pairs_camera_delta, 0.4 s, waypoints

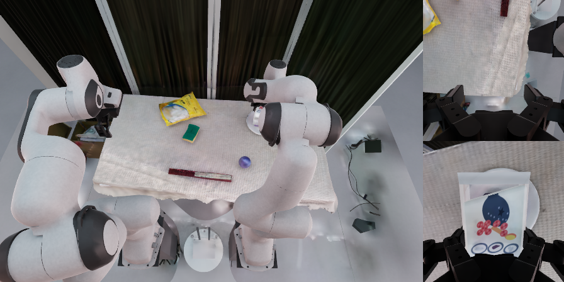R 269 -156 1295, -2 50 87, 96 25 -12, 70. L -391 -59 960, -1 49 87, -1 87 -49, 85. Camera 1165, 1 -49 -87

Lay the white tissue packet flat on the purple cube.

R: position x=+16 y=+1 z=+15 rotation rx=+0.2 ry=+0.7 rz=+0.8 grip=-40 | L: rotation rx=+0.6 ry=+0.0 rz=+0.2
